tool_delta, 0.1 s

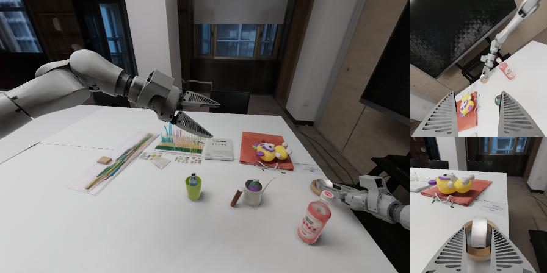R 565 572 541, -16 47 87, 98 0 18, 52. L 22 209 467, 89 43 12, -20 63 -75, 96. Base. Camera 618, 0 50 87, 100 -1 0

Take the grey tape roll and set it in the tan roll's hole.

R504502490499501499501 L500500500500500500501 B500500500
